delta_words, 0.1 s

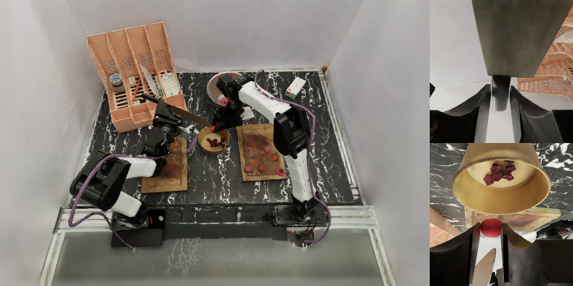R 2 859 545, -24 97 -9, 27 -2 -96, 26. L -203 744 574, 13 -4 99, -30 95 8, 22. Camera 971, -1 88 48, 100 1 0

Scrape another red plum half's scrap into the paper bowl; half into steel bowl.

R right 2 down 3 away 2 tipright 1 close 2 L left 2 near 1 tipleft 1 close 22
